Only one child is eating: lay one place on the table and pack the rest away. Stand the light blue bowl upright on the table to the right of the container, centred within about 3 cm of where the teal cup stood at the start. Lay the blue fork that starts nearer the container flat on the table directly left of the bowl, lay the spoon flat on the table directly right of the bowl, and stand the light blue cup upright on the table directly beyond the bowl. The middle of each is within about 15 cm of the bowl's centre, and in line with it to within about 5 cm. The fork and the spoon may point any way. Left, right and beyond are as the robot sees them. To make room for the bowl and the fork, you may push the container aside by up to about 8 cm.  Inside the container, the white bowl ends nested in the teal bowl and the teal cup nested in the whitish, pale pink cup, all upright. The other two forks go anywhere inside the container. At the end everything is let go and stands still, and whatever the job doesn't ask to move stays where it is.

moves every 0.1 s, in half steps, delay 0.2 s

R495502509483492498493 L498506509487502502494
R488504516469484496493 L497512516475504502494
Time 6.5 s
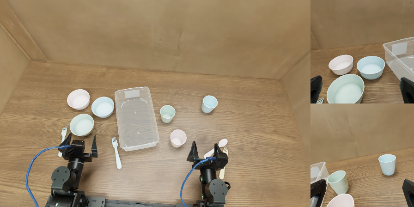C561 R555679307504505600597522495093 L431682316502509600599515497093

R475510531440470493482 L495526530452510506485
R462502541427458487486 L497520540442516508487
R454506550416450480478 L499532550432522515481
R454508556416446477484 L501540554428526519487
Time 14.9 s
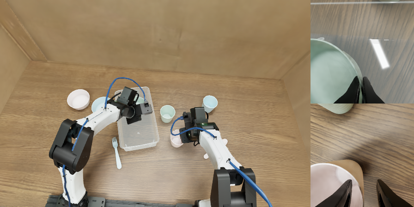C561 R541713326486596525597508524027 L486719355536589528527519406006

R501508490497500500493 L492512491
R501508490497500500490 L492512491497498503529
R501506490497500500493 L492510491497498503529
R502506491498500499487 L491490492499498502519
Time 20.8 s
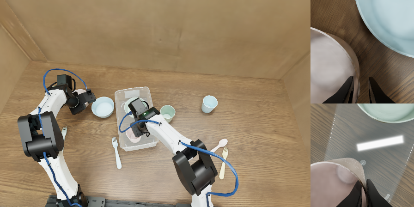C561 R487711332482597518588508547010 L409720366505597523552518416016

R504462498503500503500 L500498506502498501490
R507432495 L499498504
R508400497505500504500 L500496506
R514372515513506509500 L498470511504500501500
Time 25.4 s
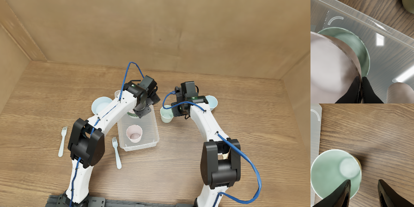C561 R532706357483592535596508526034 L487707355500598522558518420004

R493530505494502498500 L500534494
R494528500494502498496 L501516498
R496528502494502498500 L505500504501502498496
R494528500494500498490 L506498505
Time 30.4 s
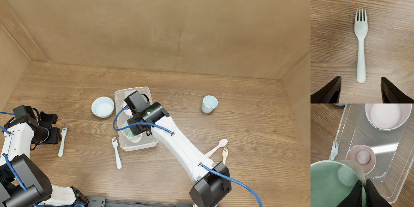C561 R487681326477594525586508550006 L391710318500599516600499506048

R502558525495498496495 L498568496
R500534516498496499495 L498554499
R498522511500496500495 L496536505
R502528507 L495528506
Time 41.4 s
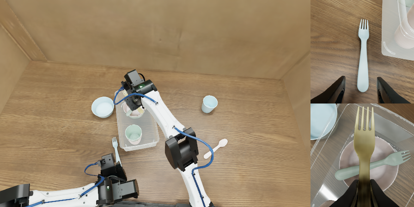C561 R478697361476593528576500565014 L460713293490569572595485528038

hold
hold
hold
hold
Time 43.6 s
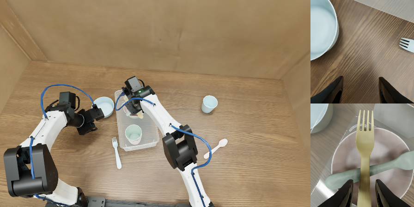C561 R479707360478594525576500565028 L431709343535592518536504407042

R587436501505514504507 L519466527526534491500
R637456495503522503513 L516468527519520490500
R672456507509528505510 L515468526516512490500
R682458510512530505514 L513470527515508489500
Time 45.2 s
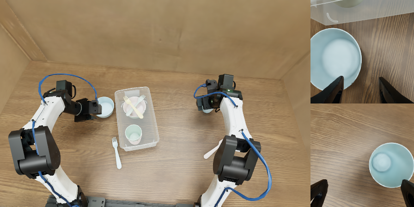C561 R571697364492591542598500518090 L432706350544587520509517402042

R514510496
R503506497
R501506496
R503506497
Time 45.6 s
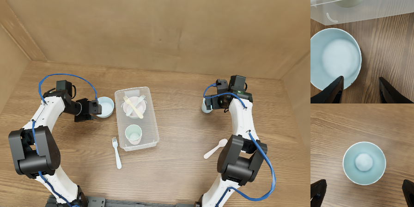C561 R579697365494589545599499515092 L432706350544587520509517402042

R503504497
R500506494
R501506496
R501506496
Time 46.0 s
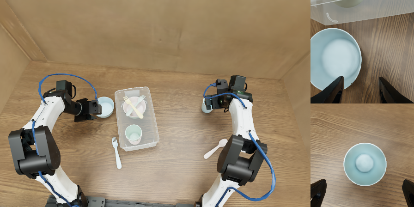C561 R578697365493589545599500515092 L432706350544587520509517402042

R501504496
R503502497
hold
hold
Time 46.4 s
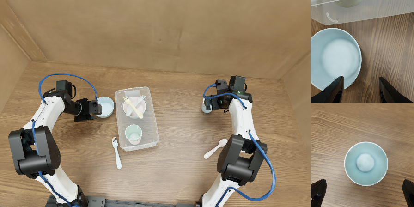C561 R578698365493589545599500515092 L432706350544587520509517402042

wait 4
L514534502
L527570502497498497500
L538592496491498498500
L547600483484498497500
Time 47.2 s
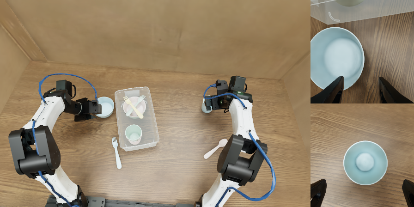C561 R578698365493589545599500515092 L432707352544587523510520403042

L543576487489498498500
L535556488493498499500
L524530491496498499500
L515512492498500499500
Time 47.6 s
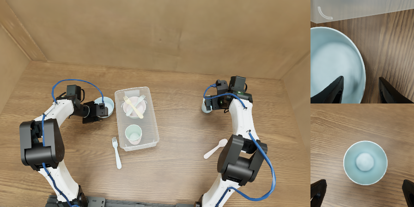C561 R578698365493589545599500515092 L437720354544587522511519402042

L512508489498500499494
L512508489498500499494
L511508488496500499487
L512508486496502499490
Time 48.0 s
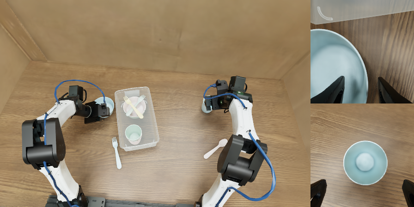C561 R578698365493589545599500515092 L438721355544587522511520403039

L512508486497502500486
L511510488497502500490
L511508488496502499486
L506506490498500499491
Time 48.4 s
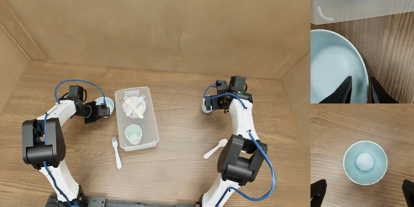C561 R578698365493589545599500515092 L438721355544587522511519402019

L504504493498500499487
L502502494498500499490
L501498498500500500495
L501498498500500500495
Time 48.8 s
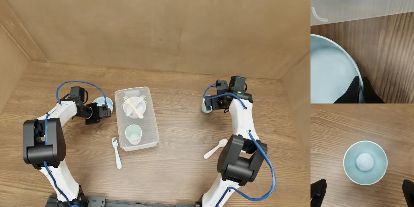C561 R578698365493589545599500515092 L439722354544587521511518402006

L495472506503500500495
L487446512506500500495
L483402514507498501495
L478360526514496502495
L484314539521492503495
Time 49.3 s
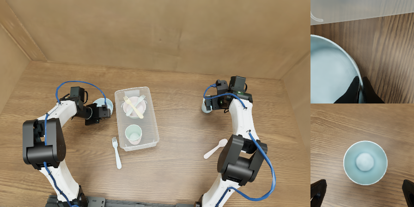C561 R578698365493589545599500515092 L439721351544588517511513401006

L489292540524488503495
L531316532521484503495
L572346521519482503495
L620414499509482502495
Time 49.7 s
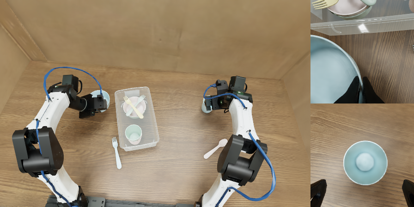C561 R578698365493589545599500515092 L439698352544588519514514402006

L645464483502480501495
L652482490500476500495
L650488493497472500495
L650482501500470500495
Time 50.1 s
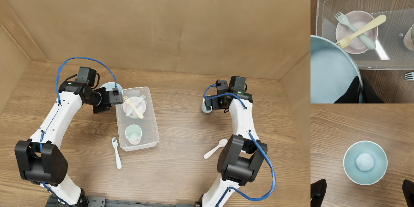C561 R578698365493589545599500515092 L465686351542588524516518403006

L649482505502468501495
L654482512504468501495
L654482515504468501495
L656480516506468500495
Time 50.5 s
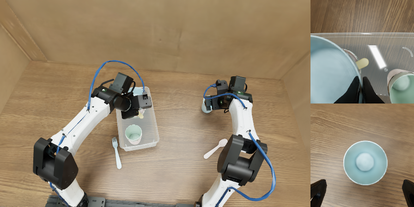C561 R578698365493589545599500515092 L490686346540589524522517404006

L655480514506468500495
L643506513506468500495
L633532515508470499495
L575594515505470504495
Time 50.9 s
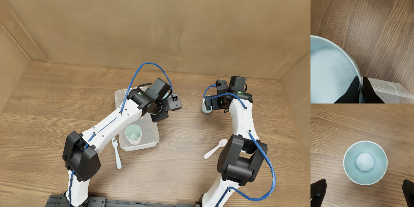C561 R578698365493589545599500515092 L518686344537589527529516406006

L528644514502470507495
L494628516503474505495
L484600518503480505495
L487548521505486504495
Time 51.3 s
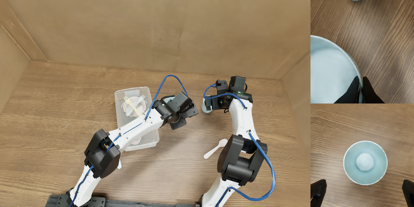C561 R578698365493589545599500515092 L533705343533589531540516410006

L493512520506492502495
L494502519506494502495
L496502517506496502495
L496502517506496502495
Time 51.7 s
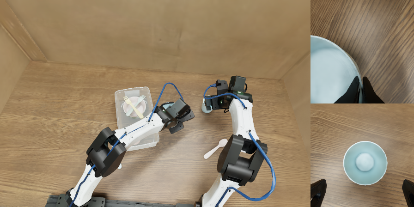C561 R578698365493589545599500515092 L532711343531589532543517412006

L496502517506496502495
L497502516
L497502513
L499498510
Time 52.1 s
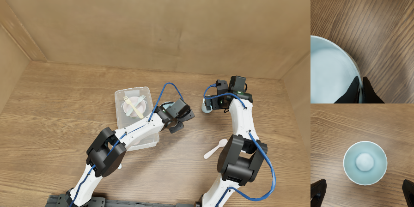C561 R578698365493589545599500515092 L532712344530589534544518412006

L502492507
L505492504
L505492504
L505492504
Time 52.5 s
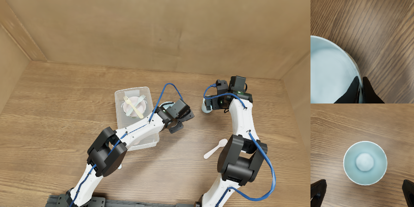C561 R578698365493589545599500515092 L532712344529589535545519413006

L505492504
L506492502
L503494503
hold
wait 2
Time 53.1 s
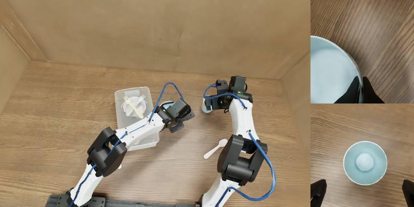C561 R578698365493589545599500515092 L532711345530589535545520413006

L497530497497502500495
L494560495493502502495
L488574489490502505495
L479586482489502509495
L479574482491502508495
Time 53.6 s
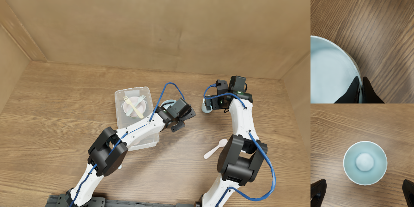C561 R578698365493589545599500515092 L534714346532587537545520413006

L479558484492502506495
R498536511497500500500 L484534488495502503495
R496572523496500502500 L488516492
R494590537 L488514492
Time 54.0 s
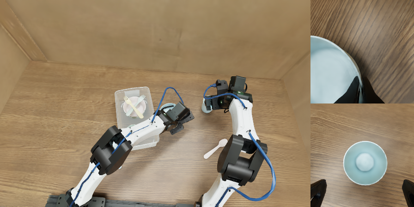C561 R578698365493589545599500515092 L534720346532588537545520413006

R493598536495502503500 L488514492
R492576530 L490512494
R489552528 L490512494
R487534515 L490512494
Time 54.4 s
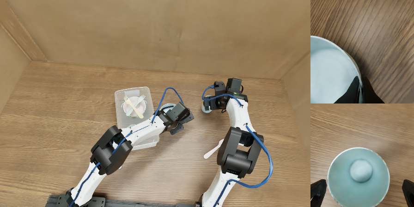C561 R580710371493589545599500515092 L534720346531588536545520413005

R489522509 L491510495
R490516505 L494510495497502500533
R492514503 L495510493499502502533
R492514503498500499492 L495508493499502502521
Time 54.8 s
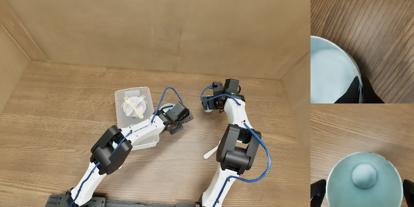C561 R579712372493589545599501515092 L533721346531588535545519413016

R492514503498500499492 L495508493
R492514503498500499475 L503482497501500498500
R492516503498500499479 L509452502504500495500
R493516502497500500489 L510420501505500494500
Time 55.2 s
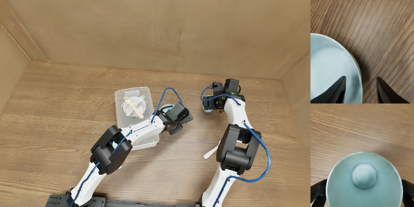C561 R579712373493589546599500515077 L532721345530589534544519412037

R496514499497502500489 L514386502507500492500
R489488506500502500489 L516336500508484485500
R481462513503500500490 L513300498508468478500
R434458524 L476330458507448474500
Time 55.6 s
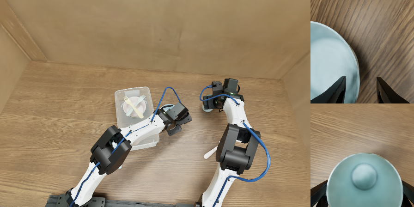C561 R579712373494589546599500515077 L530720343525592530543517411037

R393456534502498501490 L443380416505434473500
R351464540 L409436376500428479500
R333468545 L399468369499424480500
R336476545 L390476380501420480500
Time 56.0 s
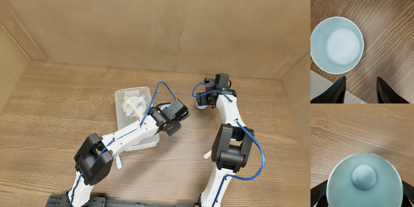C561 R566708377492589545598500517077 L523700334526590535562512422037

R344476542499508502490 L385470392504416477500
R381476536500510500490 L375466409510416474500
R413476533503510500490 L367468418512414474500
R463482518501510498490 L354474431513416476500
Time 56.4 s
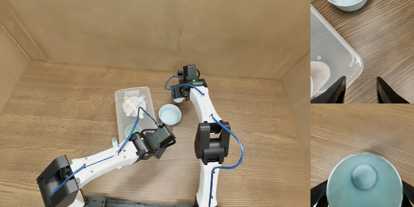C561 R531705385489589544597501522077 L502700309518590540587505451037

R496490505501510498490 L350478441515416476500
R518492500500508497490 L348484449518416476500
R518494500500506497490 L348490452520416475500
R517492499 L379520471521420476500
